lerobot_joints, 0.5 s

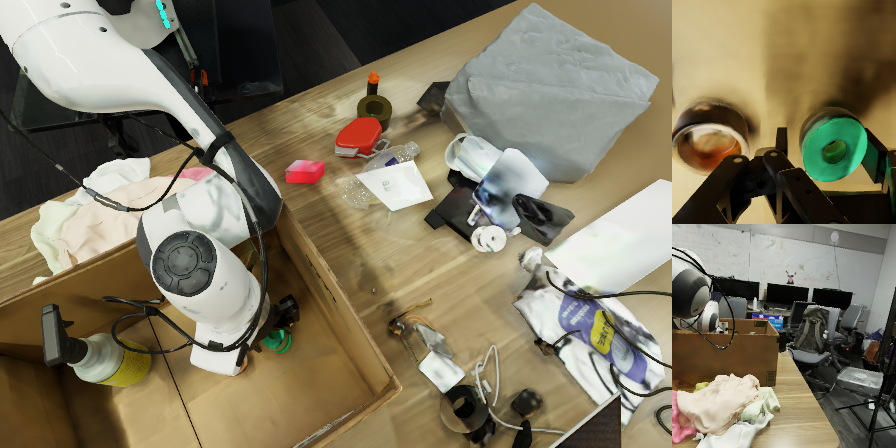R joints 3 71 21 -57 -18 129 0, 751 237 43, 3 12 -99, -35 93 11, 50. Camera 931 320 797, -45 8 -89, 17 99 0
{"j1.pos": 3.5, "j2.pos": 70.9, "j3.pos": 20.8, "j4.pos": -57.5, "j5.pos": -18.1, "j6.pos": 129.4, "j7.pos": 0.4, "grip.pos": 60}

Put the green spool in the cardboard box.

{"j1.pos": 3.5, "j2.pos": 70.7, "j3.pos": 20.9, "j4.pos": -57.4, "j5.pos": -17.9, "j6.pos": 128.8, "j7.pos": 0.3, "grip.pos": 12}
